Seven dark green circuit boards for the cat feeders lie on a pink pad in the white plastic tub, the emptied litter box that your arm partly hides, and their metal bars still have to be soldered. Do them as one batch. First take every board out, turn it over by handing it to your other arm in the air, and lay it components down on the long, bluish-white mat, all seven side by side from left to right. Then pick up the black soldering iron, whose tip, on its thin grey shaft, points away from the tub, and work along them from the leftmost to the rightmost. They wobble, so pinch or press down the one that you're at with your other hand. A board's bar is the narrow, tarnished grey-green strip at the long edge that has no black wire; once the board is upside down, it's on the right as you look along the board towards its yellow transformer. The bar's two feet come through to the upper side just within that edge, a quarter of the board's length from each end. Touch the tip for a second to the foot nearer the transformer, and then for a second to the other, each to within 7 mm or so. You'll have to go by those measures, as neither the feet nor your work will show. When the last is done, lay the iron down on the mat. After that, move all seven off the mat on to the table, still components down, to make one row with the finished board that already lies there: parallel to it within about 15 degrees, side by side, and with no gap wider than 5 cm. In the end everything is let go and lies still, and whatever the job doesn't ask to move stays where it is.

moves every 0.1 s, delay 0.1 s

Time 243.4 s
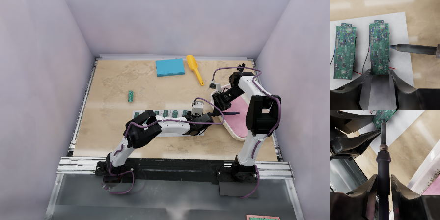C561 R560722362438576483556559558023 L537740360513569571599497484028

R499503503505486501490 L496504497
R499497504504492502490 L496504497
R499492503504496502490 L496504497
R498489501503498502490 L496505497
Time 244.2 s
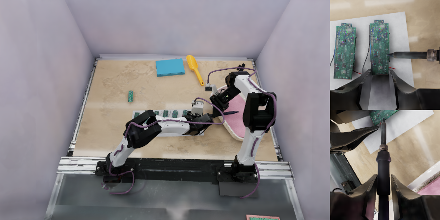C561 R560725363440577478548557567023 L537740360513569571599497484028

R498491500 L496505497
R498493500 L496505497
R498494500 L496505497
R498494500 L496505497
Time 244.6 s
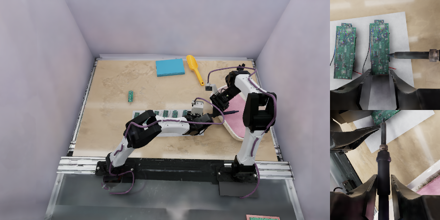C561 R560724363440577477548557567023 L537740360513569571599497484028

R498495501 L496504497
R498495501 L496504497
R498496501 L496505497
R498498501 L496505497
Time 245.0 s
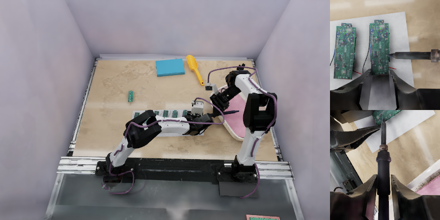C561 R560723363440577478548556567023 L537740360513569571599497484028

L496505497
L496504497
L496504497
L496505497
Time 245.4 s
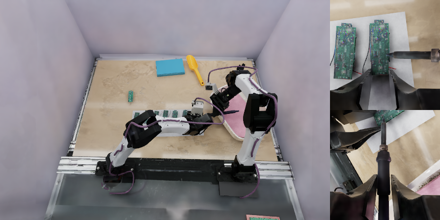C561 R560723363439576478547557568023 L537740360513569571599497484028

L496505497
L496505497
R500505498499500500490 L496505497
R499509495498500500490 L496504497
R498511493497500500490 L496504497
R498514491496500500490 L496505497
R499513493496500500490 L496505497
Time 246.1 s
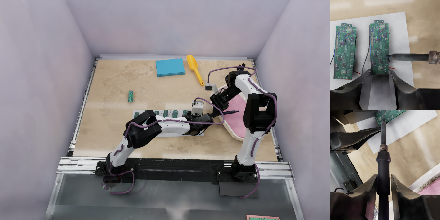C561 R559724362439576477547558567023 L537740360513569571599497484028

R500512495497501500490 L496505497
R500510497 L496504497
R500510497 L496505497
R500509497 L496505497
